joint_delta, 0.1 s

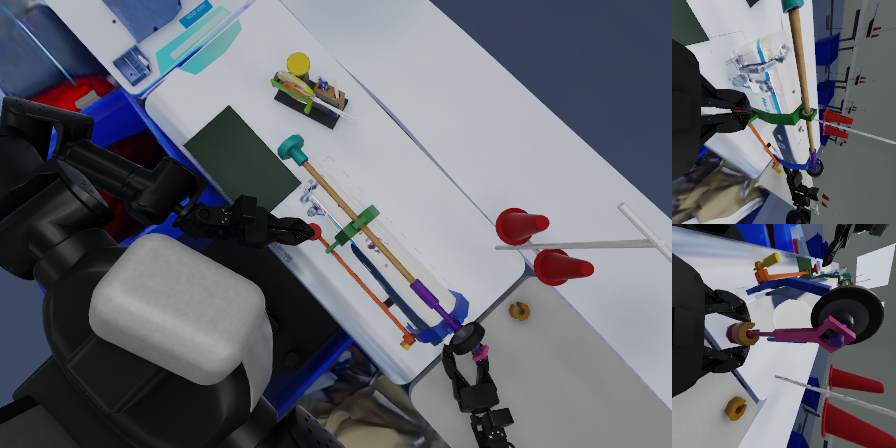R joints -8 -77 66 -63 -69 -50 52, 325 -440 83, 50 72 -48, 82 -58 -1, 45. L joints 7 61 -50 -148 50 20 30, 250 -4 164, 56 -66 -50, -66 -72 22, 0. Camera 263 -78 1104, 5 5 -100, 71 -70 0

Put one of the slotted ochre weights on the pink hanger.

R497510498512501497505455
